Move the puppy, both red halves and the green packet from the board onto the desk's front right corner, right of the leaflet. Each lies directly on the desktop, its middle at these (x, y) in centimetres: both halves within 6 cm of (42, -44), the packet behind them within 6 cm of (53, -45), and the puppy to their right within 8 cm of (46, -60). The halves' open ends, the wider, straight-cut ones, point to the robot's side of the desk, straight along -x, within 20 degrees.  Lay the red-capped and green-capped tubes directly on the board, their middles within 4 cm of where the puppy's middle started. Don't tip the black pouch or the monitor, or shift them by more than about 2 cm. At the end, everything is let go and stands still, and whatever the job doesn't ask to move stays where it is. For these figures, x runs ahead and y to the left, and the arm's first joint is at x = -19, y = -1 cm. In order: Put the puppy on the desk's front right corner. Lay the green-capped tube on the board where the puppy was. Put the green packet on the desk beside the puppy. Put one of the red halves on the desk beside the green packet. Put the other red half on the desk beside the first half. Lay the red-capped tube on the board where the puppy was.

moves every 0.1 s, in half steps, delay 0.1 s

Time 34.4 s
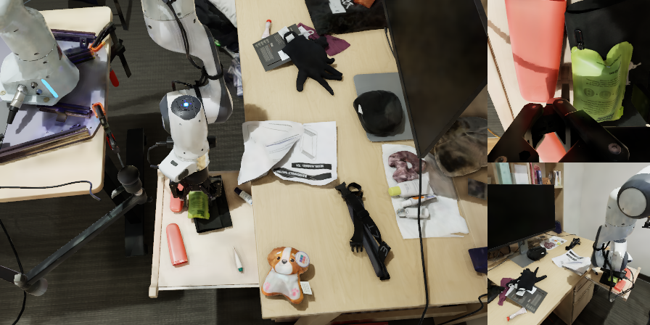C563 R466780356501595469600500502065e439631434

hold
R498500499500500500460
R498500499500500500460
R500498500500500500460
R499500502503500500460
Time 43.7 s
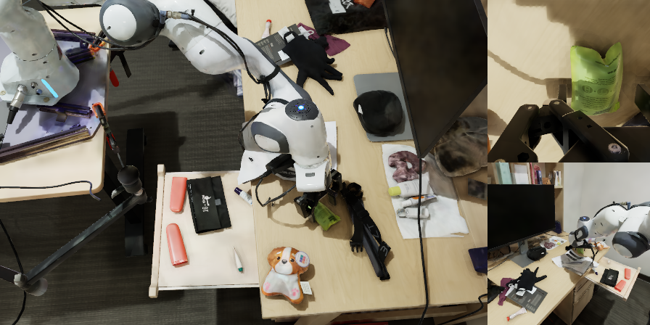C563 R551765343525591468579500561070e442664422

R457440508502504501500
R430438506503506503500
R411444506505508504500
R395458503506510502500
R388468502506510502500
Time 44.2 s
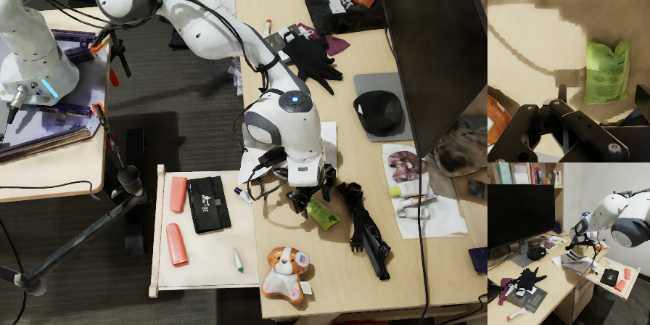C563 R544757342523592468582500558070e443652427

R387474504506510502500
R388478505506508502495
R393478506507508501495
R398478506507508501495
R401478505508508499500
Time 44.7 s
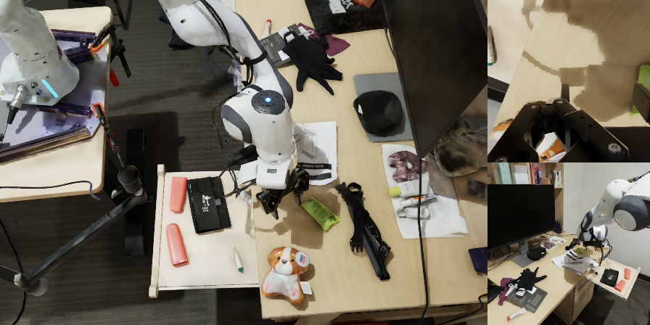C563 R524755341517594470586501552065e441638431

R402478504507508498500
R407478502507508498500
R406480499507508498500
R408482498505508497500
R410486495505508497500
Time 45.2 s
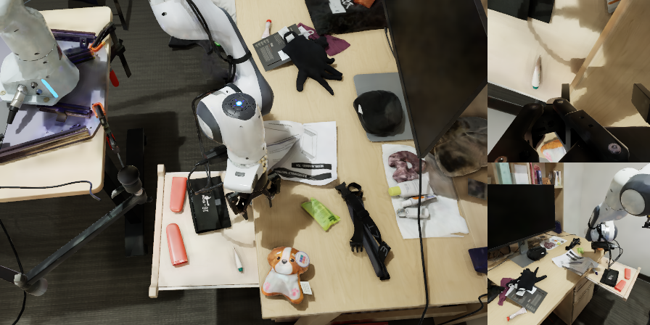C563 R505755340512596473589502546065e437628431

R411490493505508497495
R413492489505508497495
R417494487505508494500
R418498486505508494500
R419500484505508494500
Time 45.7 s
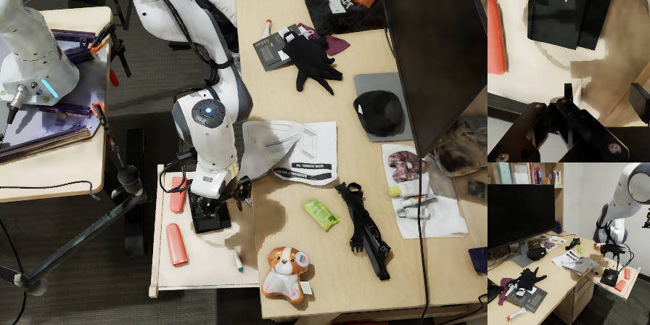C563 R486757340508597476592502540060e434621428

R420502483504508495500
R422504481504508495500
R422508481502510494500
R426508479502510494500
R427508478502510494495
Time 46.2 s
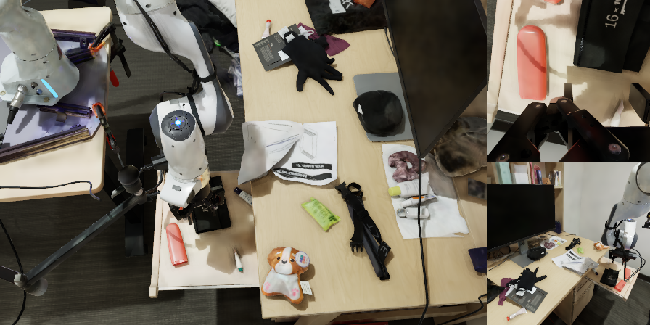C563 R469762339505598480594502535060e431618422

R436506477502508494495
R447502476501508496500
R457498477500506494500
R473494477498504493500
R481492479498504493500
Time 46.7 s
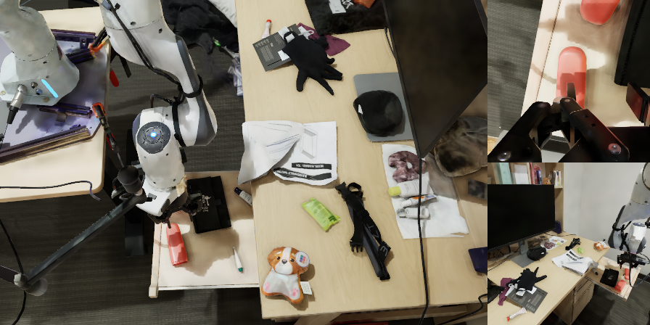C563 R455767338503599484595502530055e428617415

R485490477497504495500
R488488477497504495500
R491488477497504495500
R491488477497504495500
R489488475497504495500
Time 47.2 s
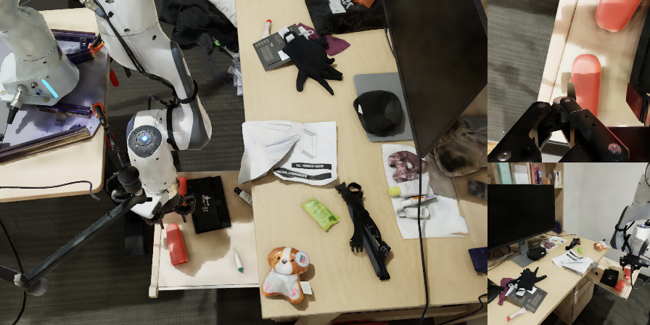C563 R450769338503599485596501528055e427616413

R489488475495502493500
R495486475495502493500
R499484476495502493500
R505482475494502495500
R509482477494502495500
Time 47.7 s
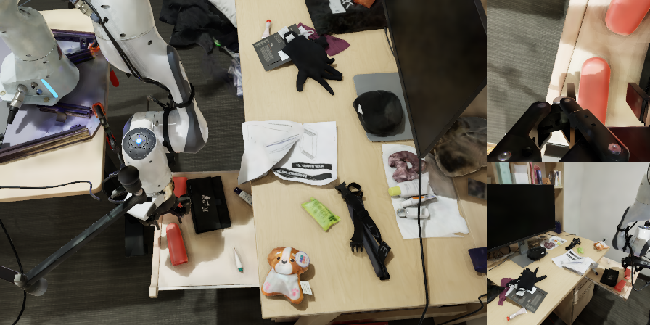C563 R448770338503599486596501527055e426616411

R509482477494502495500
R508482478494502495500
R507486480
R504490485
R502496491
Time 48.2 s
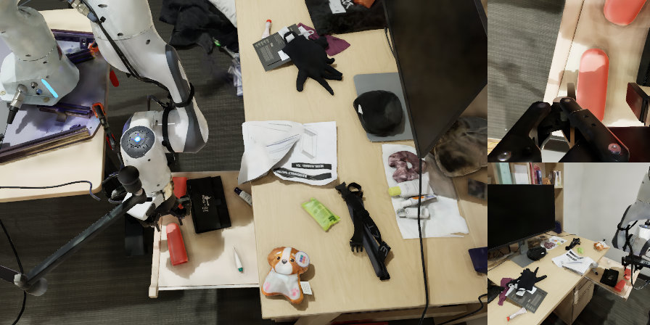C563 R449768336505598483596500527055e425616410

hold
hold
R502504501
hold
hold
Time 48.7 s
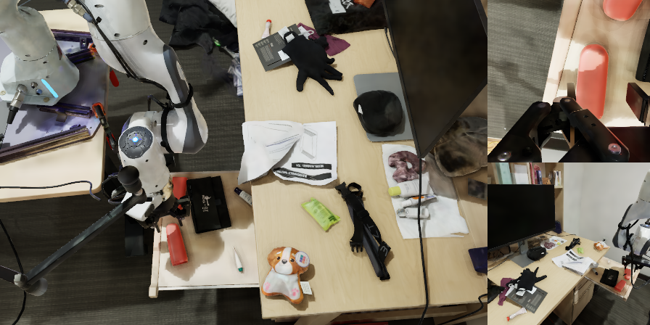C563 R449767336506598483596499527055e424615409

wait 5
R500528494
R501552490
R503572487
R504586483
R505582478
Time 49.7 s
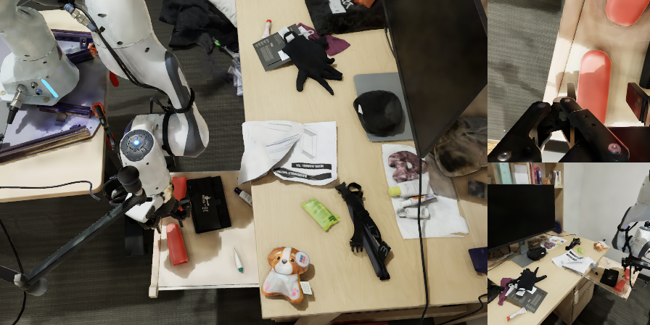C563 R448772336505598483596499527055e425618407

R508574478
R508550481
R510530485
R510516488
R509508492
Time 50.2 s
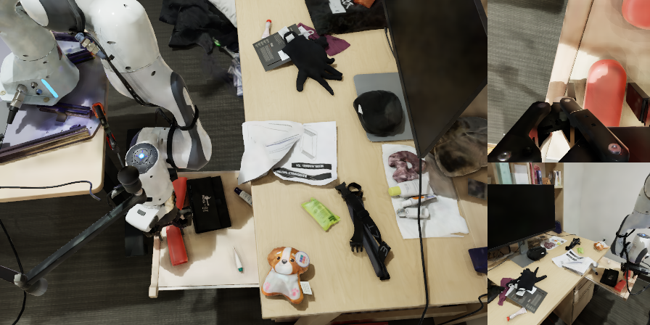C563 R448782334505598483596500527055e427627402

R508506494
R505508497
R504508495
R503508497
R500504497502500501460
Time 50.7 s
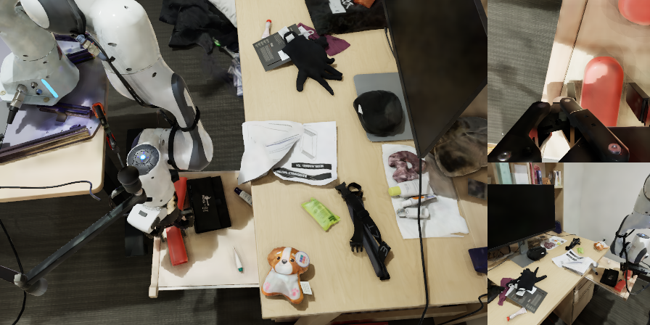C563 R449782333505598483596499527055e427627401

R500502500502500501460
R500500500502500501460
R499498502502500501460
R499498502502500501462
R499498502502500501462
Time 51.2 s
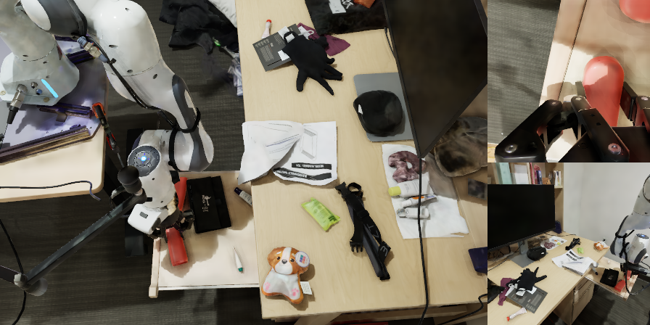C563 R450783333505598483596499527038e427628401

R499498502502500501462
hold
hold
hold
hold
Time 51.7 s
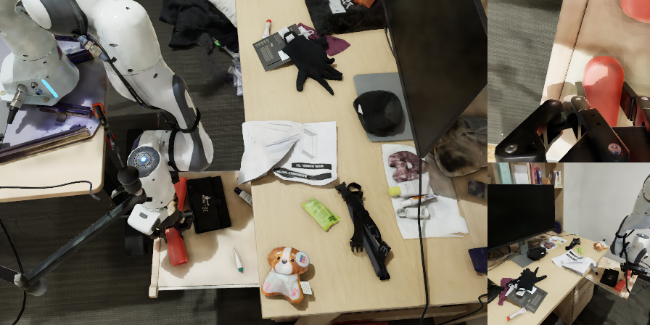C563 R449783333505598483596500527038e427628402

R496480505
R492460506
R487440512
R483424520
R485436524
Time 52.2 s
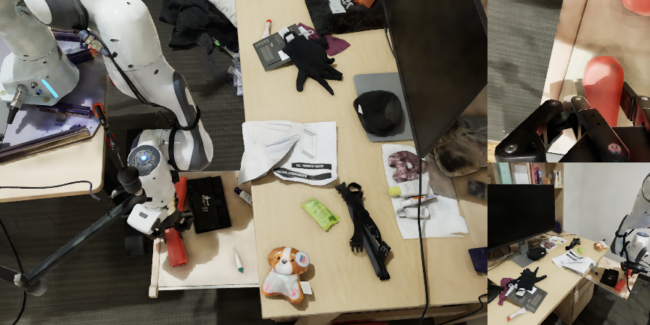C563 R449780332504598482596501527038e427627403

R487452525
R486470522
R486480520
R489484517
R492486512
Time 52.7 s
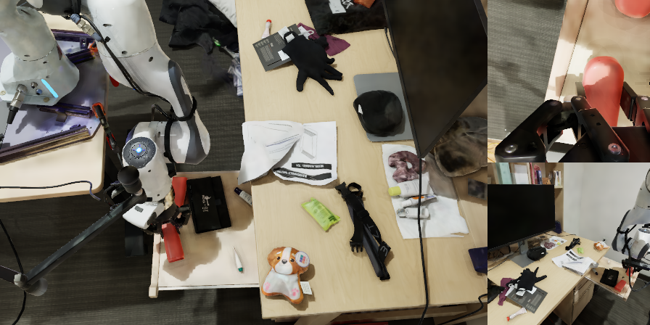C563 R448774333504598483596500527038e426621406

R498488509
R502492504
R503496503
hold
R503504500
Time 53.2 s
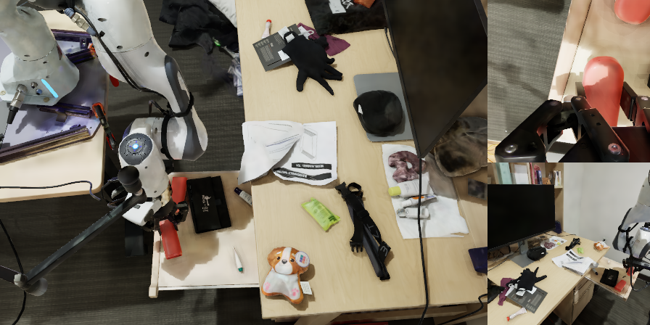C563 R447772335505599484596500527038e425618407

R503504500
R501504498
R501504498
R501504498
R501504498
R503504497
R501504496
R501504496
R521494500498514499490
R541482504498526499490
R566470509498538499490
R585462511498546499490
R592462512497550500490
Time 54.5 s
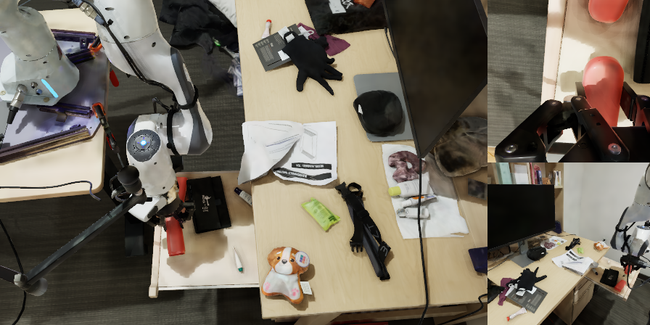C563 R453769337504599484599498513038e427618412

R592466509497552500490
R590472505496554502490
R589476500494554500490
R591480498494554500490
R593482498494554500490
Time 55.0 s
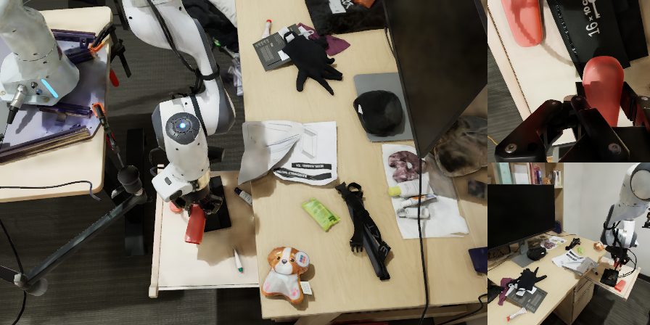C563 R470762342500599484598496479038e434620428

R596486498493552502490
R601486499493552502490
R602490500493552502490
R605492503493552502490
R607496504493552502490
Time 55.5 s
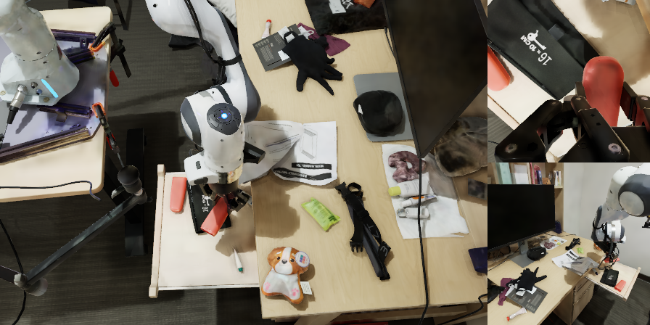C563 R486759345495599485584496446038e438627437

R608496505493552502490
R581500500493536502490
R582502502493534502490
R586502504495538503490
R571502503496528502490
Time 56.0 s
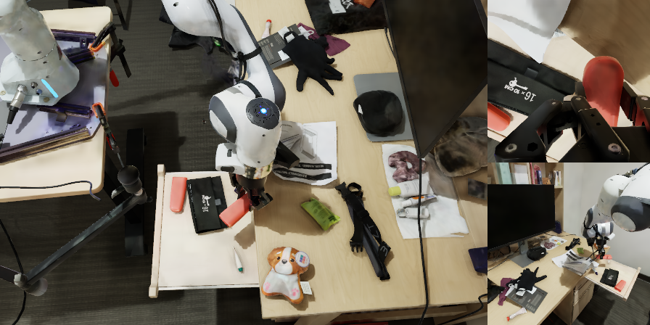C563 R500757347491598485564494423038e441636438

R583500504496532502490
R589502507497538500490
R573502504497528500490
R577504505497528500490
R573508507497528500490
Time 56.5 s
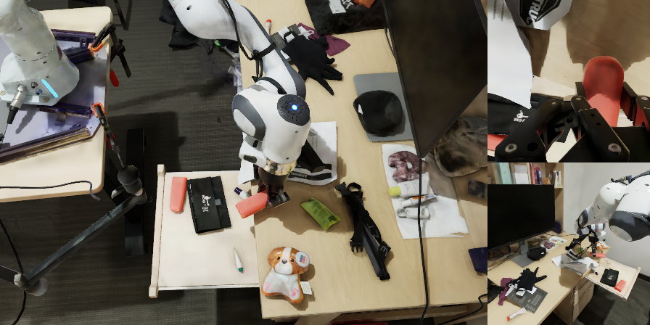C563 R512756350488598486544493411038e443644436

R573508509497528500490
R557510507497518503490
R544522503497520503490
R533532504497520503490
R530536505499522502490
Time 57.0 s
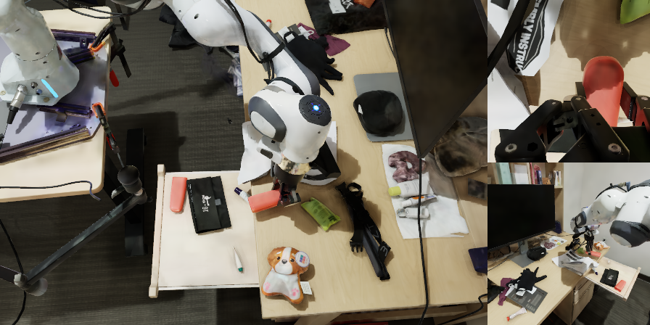C563 R520756350486598488527492404038e443651430

R526532506499516502490
R523530509499508502490
R522528511
R521528512
R518528513502498501490
